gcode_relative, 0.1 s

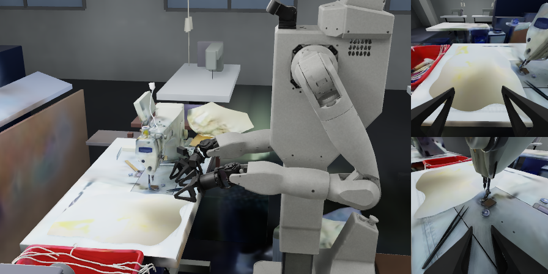R 530 -34 24, 58 70 -42, 77 -64 0, 35. L 450 249 117, 93 1 -36, 1 -100 0, 89. Camera 141 1729 869, 14 -93 -34, -99 -14 0

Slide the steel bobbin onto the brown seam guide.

T1 G91 G1 X4.1 Y0.7 Z-1.6 A0.1 B-0.1 C0.4 S35.3
